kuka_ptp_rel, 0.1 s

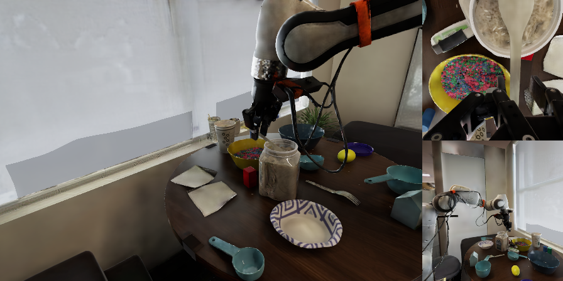R joints 8 9 2 -95 -6 115 21, 652 99 167, 20 -3 -98, 13 99 -1, 35. Camera 299 608 420, 68 -62 -39, -69 -71 -9

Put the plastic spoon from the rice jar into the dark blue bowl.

PTP_REL {A1 0.02, A2 0.03, A3 -0.01, A4 0.05, A5 0.00, A6 -0.04, A7 0.01}
GRIP(35.6)
